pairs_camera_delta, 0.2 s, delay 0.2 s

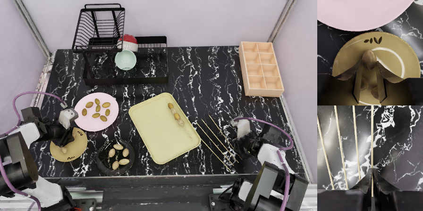R 315 178 988, -32 -5 95, 86 -43 27, 2. L -370 131 1017, 44 0 90, 74 56 -37, 22. Camera 956, -1 -53 -85

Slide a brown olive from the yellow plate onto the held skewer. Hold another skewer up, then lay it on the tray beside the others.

R: position x=-3 y=-1 z=-13 rotation rx=-2.3 ry=-0.4 rz=+0.8 grip=-2 | L: position x=+2 y=+1 z=-7 rotation rx=-1.0 ry=+0.4 rz=-0.2 grip=-2
